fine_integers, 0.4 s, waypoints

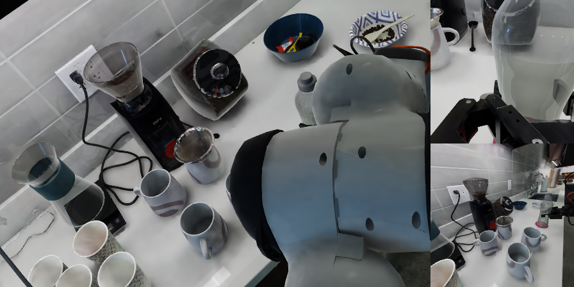R 617 168 94, 41 86 -31, 90 -43 -1, 60. Camera -1 -1 846, 54 39 -75, 23 -92 -31
61693,16816,9392,-18039,-11341,-13048,6039

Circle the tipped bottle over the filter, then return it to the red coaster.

61775,16718,9310,-18058,-11351,-13070,8759
